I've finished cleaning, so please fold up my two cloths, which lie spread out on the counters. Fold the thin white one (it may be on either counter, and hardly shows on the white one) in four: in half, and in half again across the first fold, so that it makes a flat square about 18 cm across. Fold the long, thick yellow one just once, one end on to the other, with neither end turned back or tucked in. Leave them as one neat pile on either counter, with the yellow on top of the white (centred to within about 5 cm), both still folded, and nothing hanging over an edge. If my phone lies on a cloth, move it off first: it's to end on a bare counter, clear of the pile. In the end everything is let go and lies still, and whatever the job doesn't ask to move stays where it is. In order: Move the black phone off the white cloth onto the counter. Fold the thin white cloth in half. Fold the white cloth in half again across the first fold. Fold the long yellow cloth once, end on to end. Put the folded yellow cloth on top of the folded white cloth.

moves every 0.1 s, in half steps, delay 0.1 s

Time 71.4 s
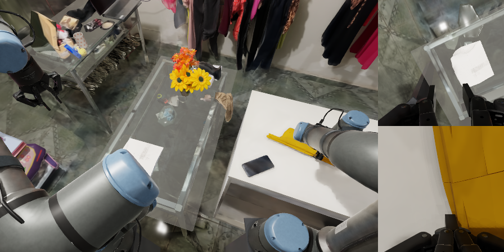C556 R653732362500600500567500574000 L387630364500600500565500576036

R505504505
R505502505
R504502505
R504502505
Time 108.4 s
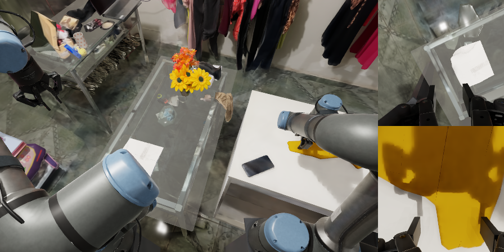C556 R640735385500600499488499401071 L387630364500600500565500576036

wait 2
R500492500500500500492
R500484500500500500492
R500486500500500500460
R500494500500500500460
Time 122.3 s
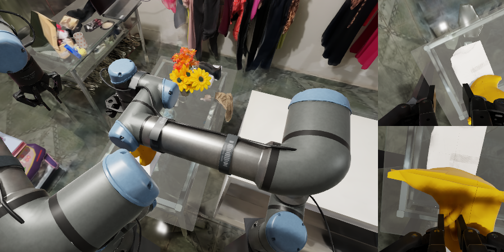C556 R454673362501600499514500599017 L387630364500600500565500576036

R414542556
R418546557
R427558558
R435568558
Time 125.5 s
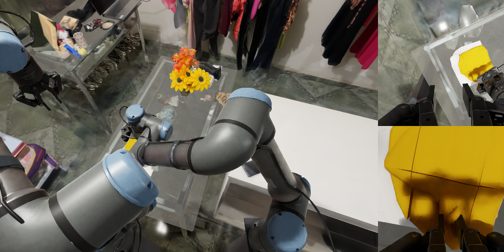C556 R448738377500600500513500599016 L387630364500600500565500576036

hold
hold
R500500500500498500540
R500500500500498500540
R500500500500500500540
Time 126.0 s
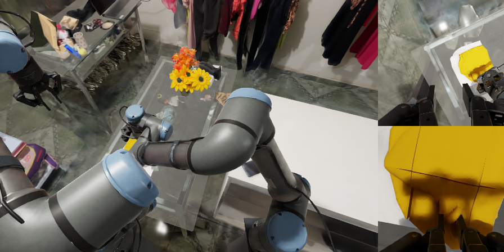C556 R448738377500600500513500599026 L387630364500600500565500576036

R500500500500500500534
R500500500500500500522
R500500500500500500510
hold
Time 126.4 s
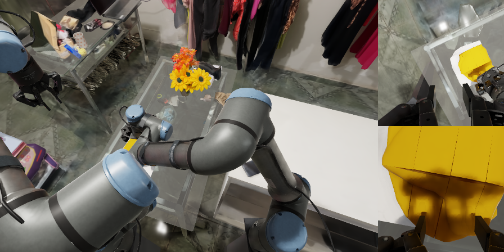C556 R448738377500600499513500599060 L387630364500600500565500576036

hold
hold
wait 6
R500486500
R500472500
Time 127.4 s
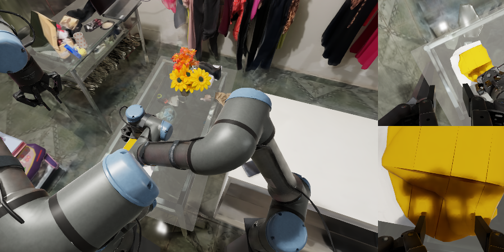C556 R448738377501600499513501599060 L387630364500600500565500576036

R500436500
R501410502
R510380505
R519368509
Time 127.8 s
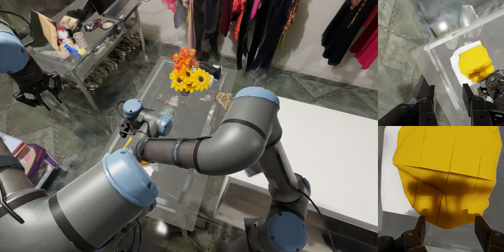C556 R448725377501600499513501599060 L387630364500600500565500576036

R531354512
R535350515
R537354514
R535360515
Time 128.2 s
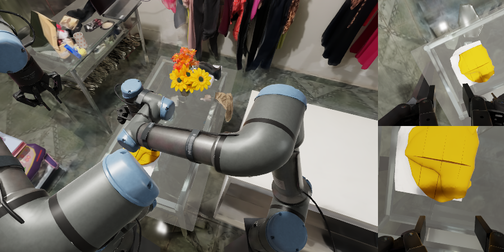C556 R454699380501600499513501599060 L387630364500600500565500576036

R526392511
R519420509
R509464504
R504482501
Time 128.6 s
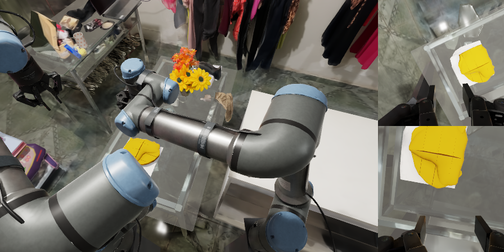C556 R458684381501600499513501599060 L387630364500600500565500576036

hold
hold
hold
hold
hold
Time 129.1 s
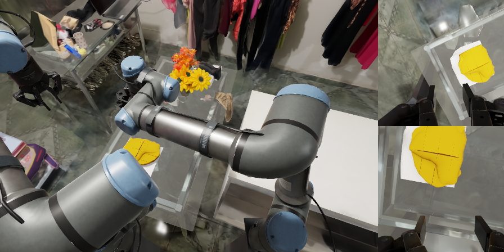C556 R458683381500600500513500599060 L387630364500600500565500576036

hold
hold
hold
hold
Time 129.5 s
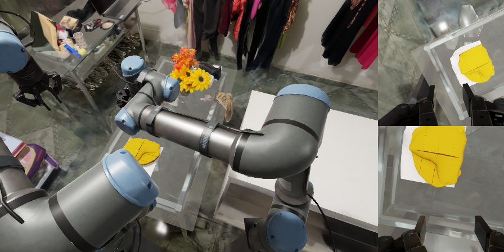C556 R458683381500600500513500599060 L387630364500600500565500576036

hold
hold
hold
hold
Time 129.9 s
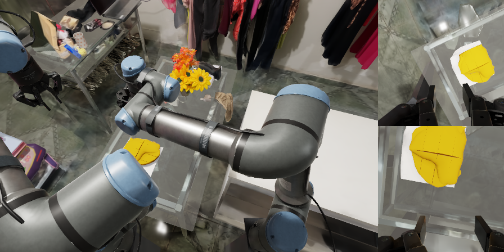C556 R458683381500600500513500599060 L387630364500600500565500576036

hold
hold
hold
hold
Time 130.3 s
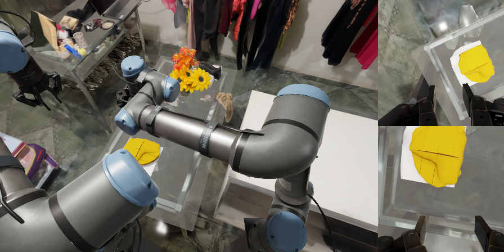C556 R458683381500600500513500599060 L387630364500600500565500576036

done
